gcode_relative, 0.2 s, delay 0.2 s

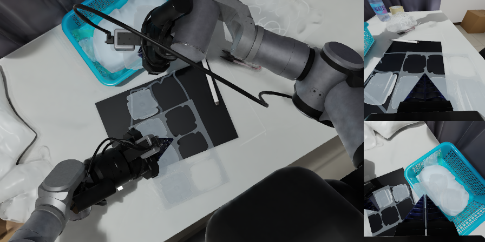R 485 -44 103, 27 42 -87, 85 -53 0, 5. L 285 10 12, -8 -85 -52, -100 9 0, 0. Camera 213 23 1243, 8 -5 -100, -55 -83 0

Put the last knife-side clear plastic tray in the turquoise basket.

T1 G91 G1 X14.3 Y0.9 Z-20.4 A0.0 B0.0 C-1.2 S0.0
